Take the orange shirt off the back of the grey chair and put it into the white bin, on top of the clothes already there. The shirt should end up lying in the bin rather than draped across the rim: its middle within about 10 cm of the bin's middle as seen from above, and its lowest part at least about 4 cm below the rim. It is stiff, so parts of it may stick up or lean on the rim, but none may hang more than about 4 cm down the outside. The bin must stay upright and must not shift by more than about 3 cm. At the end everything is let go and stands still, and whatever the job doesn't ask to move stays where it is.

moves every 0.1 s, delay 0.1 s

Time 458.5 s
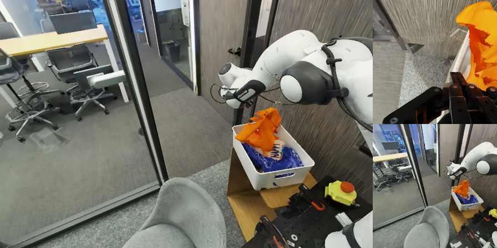C541 R578661470547584528548502413000e583553350

R512441471491501513500
R518440461490501515500
R522442453489501516540
R525444448489500517540
R523451449490500515540
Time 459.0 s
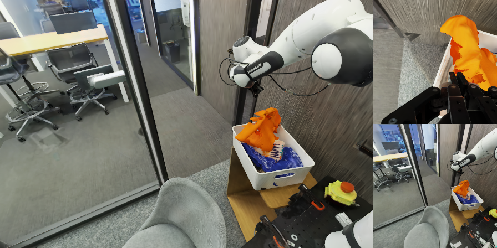C541 R586640461534592519547501412013e593537341

R520459451492500514540
R513470460493500511540
R507479467494499510540
R501488479495499507540
R497494488497499505534
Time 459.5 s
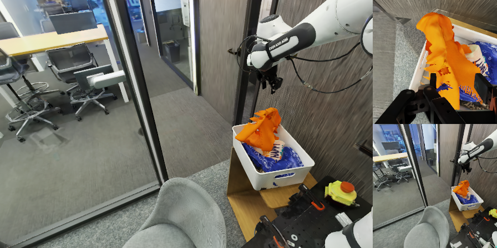C541 R594628449522597513547501412060e602526330

R495498494497500503525
R494499497498500503515
R495498499498500503505
R496497500498500502500
R498497500
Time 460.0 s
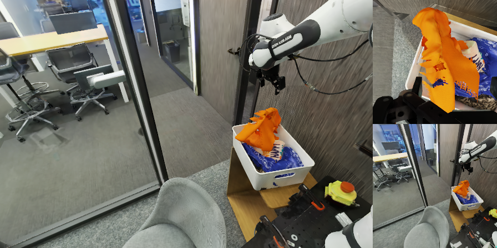C541 R593629447521597512548500412085e603525328

R499496501
R499497503
R499498503
R499499503
R500501502
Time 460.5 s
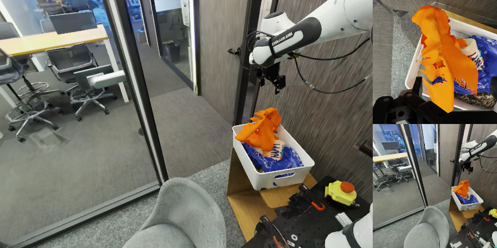C541 R593627447520597511548500412084e604525328

R500502502
R500503502
R500503502
R500503502
R500502502
R500502502
hold
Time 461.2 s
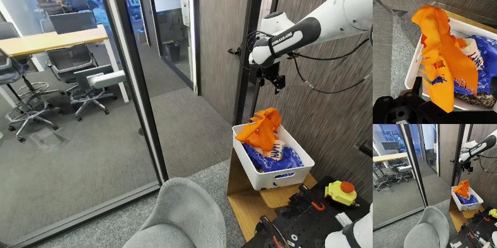C541 R593628447520597510548500412084e603525329

hold
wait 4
R493504497
R486508495499500499500
R471518490497499498500
R457527485495499497500
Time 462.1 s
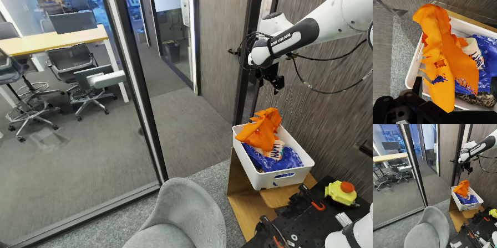C541 R590629447520598510549499413084e602526330

R447536481493499496500
R443541479493500495500
R445545481493500494500
R448547482493499493500
R454551484494499493500
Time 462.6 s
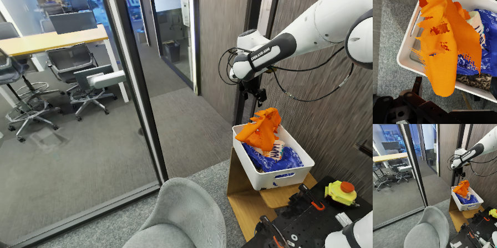C541 R569644437523597501551489415084e595531335

R457553486494499493500
R466556488495500494500
R473558489496500494500
R486555493498500495500
R494550496499500496500
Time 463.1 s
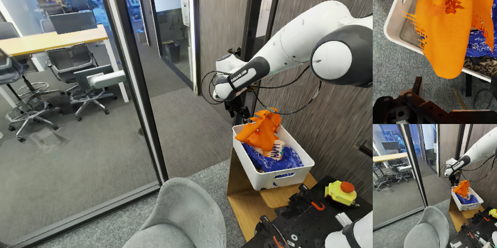C541 R556665430528596493552479417084e586541342

R500538501501500497500
R503528503502501498500
R503515505503501498500
R502506506503501499500
R502500506503500499500
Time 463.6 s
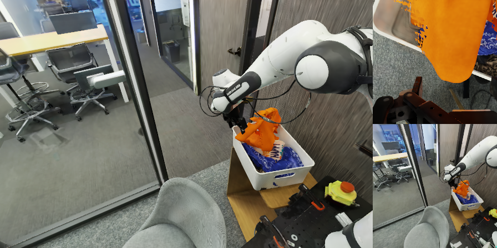C541 R556677428529595491551476418084e583547346

R502498506504500499500
R502498505503500499500
R502499504503500499500
R502499502
R502499501
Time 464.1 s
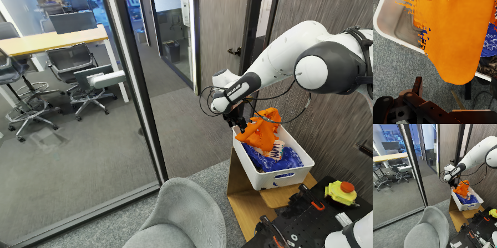C541 R556677430530595493551478417084e583547347

hold
R502500498
R501500498
R501500498
R501499498
R501499498
R501499499
R500498499
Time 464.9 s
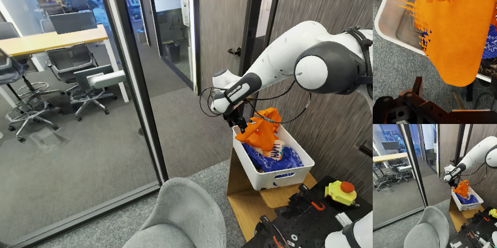C541 R556677430530595494551478417084e584547347

R500498499
R500498499
R501501498498498500500
R502504497497496501500
R504511495494493502500
R505517494491491503500
R506524493490490504500
R505531493490491504500
R504534493491493504500
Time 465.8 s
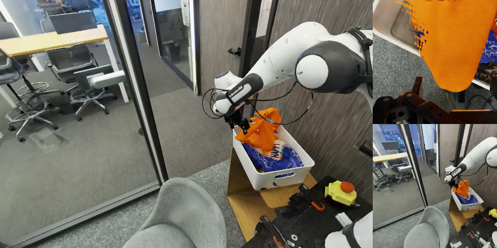C541 R559681428530595490558473423084e585548348

R502536494492494504500
R499532496494496504500
R498527498496497503500
R495519500497498503500
R494513502498499503500
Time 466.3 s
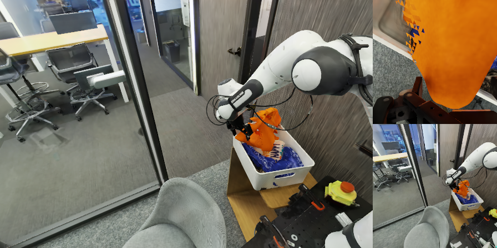C541 R562689425530594486561470427084e585552351

R493508503498499503500
R494507503498499503500
R494507503498499503500
R494507503498499503500
R494506503498499502500
